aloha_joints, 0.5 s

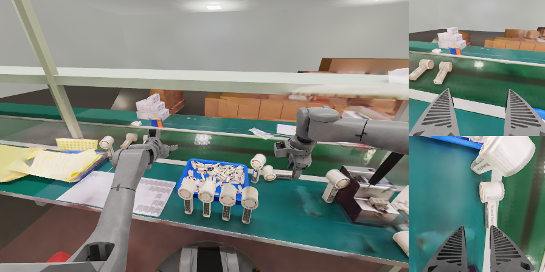R joints -13 -65 -83 -104 -14 -49 69, 349 -393 101, 30 -19 -93, 94 -11 33, 56. L joints 68 0 0 -101 -1 54 -1, 513 221 145, 90 -2 -44, -2 -100 2, 119. Base. Camera -240 26 605, 89 -2 -46, -2 -100 0
[1.183, -0.003, -0.002, -1.770, -0.015, 0.945, -0.011, 0.99, -0.226, -1.131, -1.445, -1.809, -0.245, -0.861, 1.197, 0.47, 0.000, 0.000, 0.000]

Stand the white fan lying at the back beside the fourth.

[1.183, -0.003, -0.002, -1.770, -0.015, 0.945, -0.011, 0.99, -0.226, -1.132, -1.445, -1.809, -0.245, -0.860, 1.198, 0.47, 0.025, -0.004, 0.034]
